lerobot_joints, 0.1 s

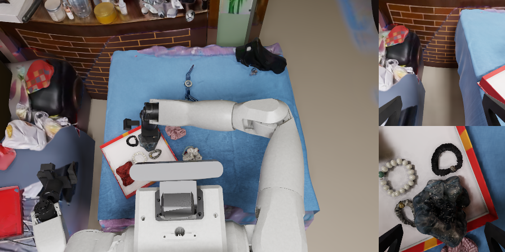R joints -76 -16 104 85 -43 -51 30, 526 150 110, 2 25 -97, 100 5 4, 89. L joints -38 12 34 -121 20 23 22, 382 482 160, 93 0 -37, 0 -100 0, 89. Camera -35 -30 1343, 43 0 -90, -5 -100 -2
{"right_j1.pos": -75.7, "right_j2.pos": -15.7, "right_j3.pos": 103.8, "right_j4.pos": 85.5, "right_j5.pos": -42.9, "right_j6.pos": -51.4, "right_j7.pos": 30.5, "right_grip.pos": 99, "left_j1.pos": -37.6, "left_j2.pos": 12.1, "left_j3.pos": 34.1, "left_j4.pos": -121.2, "left_j5.pos": 20.3, "left_j6.pos": 23.4, "left_j7.pos": 22.4, "left_grip.pos": 99}

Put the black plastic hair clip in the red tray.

{"right_j1.pos": -73.8, "right_j2.pos": -21.9, "right_j3.pos": 103.1, "right_j4.pos": 90.4, "right_j5.pos": -45.6, "right_j6.pos": -54.4, "right_j7.pos": 26.0, "right_grip.pos": 100, "left_j1.pos": -37.6, "left_j2.pos": 12.1, "left_j3.pos": 34.1, "left_j4.pos": -121.2, "left_j5.pos": 20.3, "left_j6.pos": 23.4, "left_j7.pos": 22.4, "left_grip.pos": 99}
